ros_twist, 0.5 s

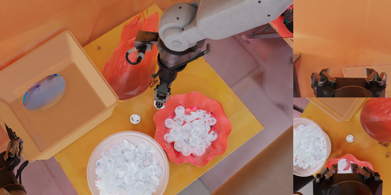R 366 -203 179, -13 25 -96, 57 -78 -27, 32. L 542 199 271, 96 -14 -25, -14 -99 2, 88. Camera 125 36 1138, 27 -21 -94, -62 -78 0

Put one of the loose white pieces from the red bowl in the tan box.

right_twist: {linear: {x: 0.206, y: 0.181, z: -0.017}, angular: {x: -0.20, y: -0.19, z: -0.68}}
right_gripper: {position: 0.021}
left_twist: {linear: {x: 0.000, y: 0.000, z: 0.000}, angular: {x: 0.00, y: 0.00, z: 0.00}}
left_gripper: {position: 0.088}
